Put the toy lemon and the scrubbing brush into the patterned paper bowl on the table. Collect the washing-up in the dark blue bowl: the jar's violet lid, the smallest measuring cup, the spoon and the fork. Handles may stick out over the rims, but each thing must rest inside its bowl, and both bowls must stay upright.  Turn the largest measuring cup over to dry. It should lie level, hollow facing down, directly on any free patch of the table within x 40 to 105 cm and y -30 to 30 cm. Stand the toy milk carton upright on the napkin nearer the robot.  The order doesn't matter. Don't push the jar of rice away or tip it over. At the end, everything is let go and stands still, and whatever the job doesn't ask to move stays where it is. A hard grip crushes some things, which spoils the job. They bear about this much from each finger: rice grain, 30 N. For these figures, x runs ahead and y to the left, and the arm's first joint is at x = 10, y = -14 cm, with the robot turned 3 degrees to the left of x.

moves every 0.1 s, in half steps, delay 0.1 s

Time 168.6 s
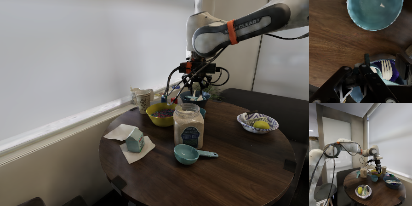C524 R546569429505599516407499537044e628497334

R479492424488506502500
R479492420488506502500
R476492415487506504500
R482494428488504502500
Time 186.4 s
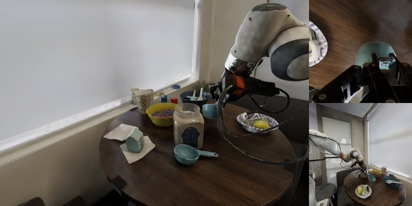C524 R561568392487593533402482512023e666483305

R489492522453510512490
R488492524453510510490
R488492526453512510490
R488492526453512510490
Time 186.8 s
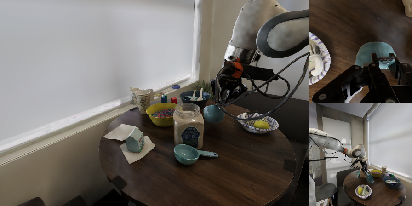C524 R561567391481598508404480521023e664483309

R488492528453512510490
R491492530455512509490
R491492532455512509490
R493494534455512507490
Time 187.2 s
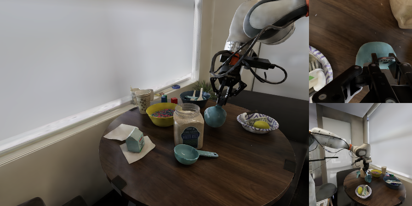C524 R561565390474595484407480530023e659484314

R496496537453514508490
R499496541453514508490
R499498543453514508490
R499500543454514505490
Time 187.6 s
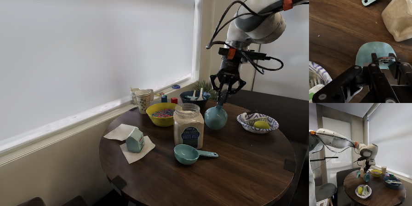C524 R561563389466585460410483539023e653485320

R501502540454514505490
R501502540454514505490
R503504540452514504490
R505506540454514504490
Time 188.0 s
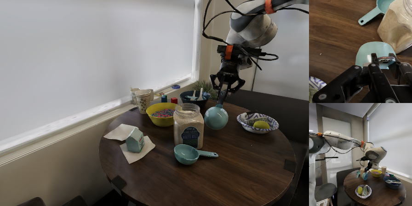C524 R560561389458570442413488547023e646488327

R505508542454512504490
R507518541460512501490
R509528543465510500490
R509536543477508496490
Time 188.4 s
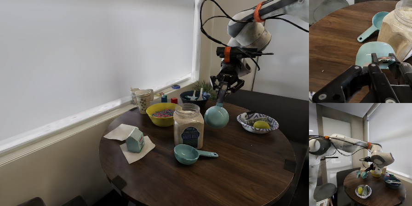C524 R561560390453555431415493552023e641492334

R510538539487506494490
R510536537492504491490
R509532533496504490490
R511530533497504492490
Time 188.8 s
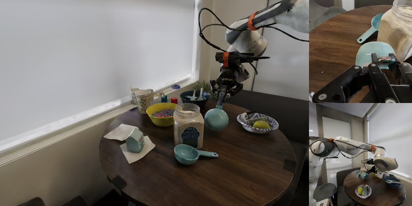C524 R561563392452549427416496554023e639495339

R511530533497506492490
R513526530497506492490
R511524529499506492490
R510520527499504492490
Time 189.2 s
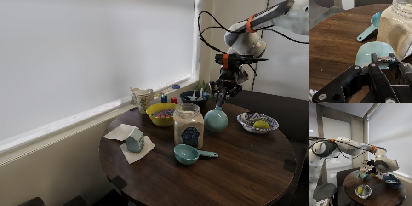C524 R561565393451548427416496554023e638495340

R510518525499504492490
R510518525498504490490
R510518525498506490490
R510518523498504490490
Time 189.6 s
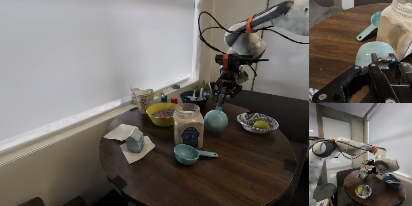C524 R561565394451548427416496554023e638496340

R507512517499504492490
R504506510499502494490
hold
hold
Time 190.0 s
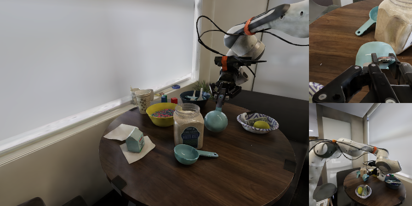C524 R562568397451549428417498555023e637497342

R502498498
R503500495
R503500495
R503502495
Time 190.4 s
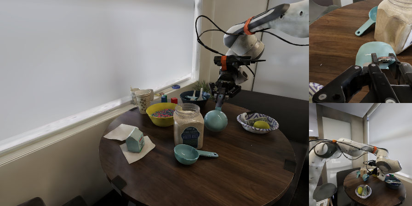C524 R562567397451549428417499556023e636497342

R503502495
R503500495
R501500496
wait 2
R505504503
R510510513
R515516520
R521520527
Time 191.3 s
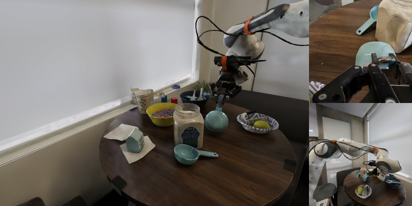C524 R563568397452550428417500556023e637497342

R524526535
R525532541
R524536547
R525544551
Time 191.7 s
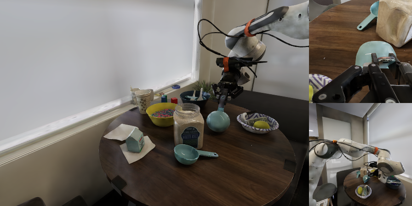C524 R567570401451549428417500556023e637499345

R523552553
R523560555
R521566553
R519570552
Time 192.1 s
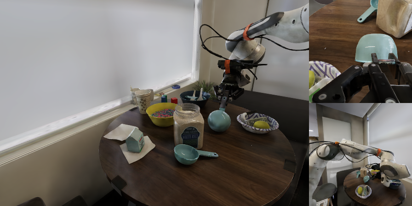C524 R571575406451549428418500557023e636502349

R516572548
R513574544
R510572539
R507566533
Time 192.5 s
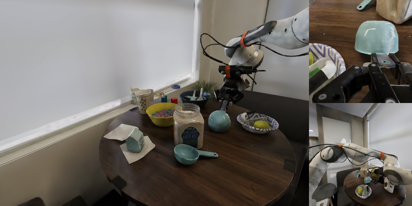C524 R574581410451550428418500557023e635506353

R505554528
R502546524
R500540522
R500536522
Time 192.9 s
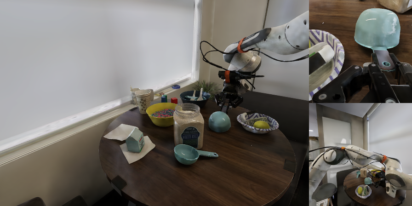C524 R575588413452550428417501556022e633509356

R499532520
R499532520
R499534520
R499536520
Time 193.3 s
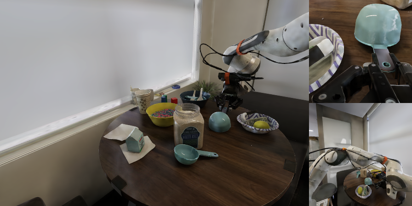C524 R576590413452550428417501556022e633511357

R497532519
R497526519
R495522517
R495518517
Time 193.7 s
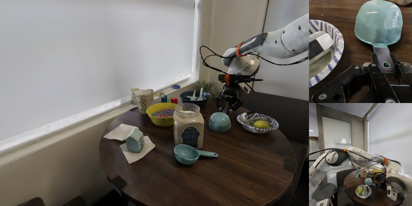C524 R576592414452550427417502555022e632512358

R495516517
R495516517503500504524
R494516515503500504524
R494512513502500502524
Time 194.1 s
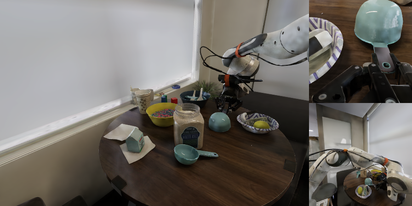C524 R576593414452550427417501555026e632512359

R493506509500502502515
R495498505500502502506
R494494501
R496492499
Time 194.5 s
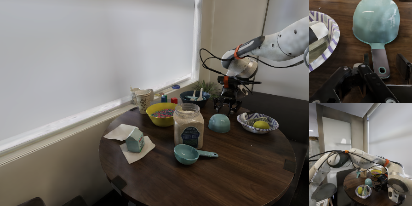C524 R576595416452550428416500555045e632514360

R498494498
R499496496
R499496496
R501496496
R501496496
R501496496
R501496496
R501498496
R501498496
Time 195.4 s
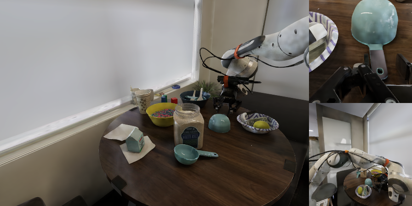C524 R575594416452550428417499555045e632514360

R501500496
R501500496
hold
hold
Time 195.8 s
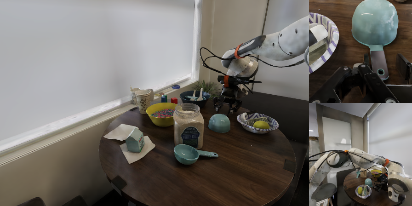C524 R575594416451549428417499555045e632514360

hold
hold
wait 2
R500464500
R500426500
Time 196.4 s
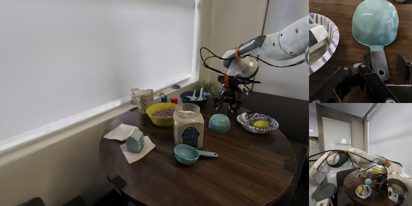C524 R575594416451549428417499556045e633512359

R503390506
R508366509
R517354517498498498540
R525354526498496498540
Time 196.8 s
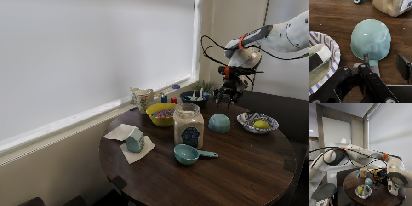C524 R575577416450550429418498557048e636509357

R524400522498496498540
R517448517496496499531
R508486509495496497522
R501502504493494497513
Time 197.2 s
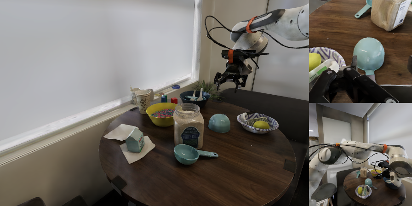C524 R578564419450551430418497557080e639507356

R500506502494494499500
R501504504496494499500
R503504508
R502500510
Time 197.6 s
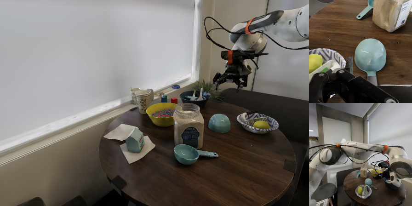C524 R578565418451549428417499556089e638508357

R501496508
R499494504
R498494500
R498496498
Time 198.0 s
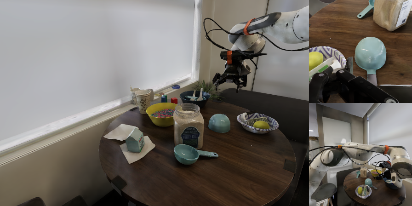C524 R578565420452550428417499555089e638510359

hold
hold
hold
hold
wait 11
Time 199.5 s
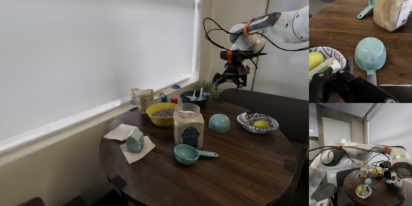C524 R578565419452549427416500555089e638510359

hold
hold
hold
hold
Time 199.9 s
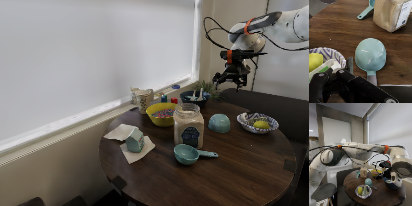C524 R578564419452549428417499555089e638509359

done
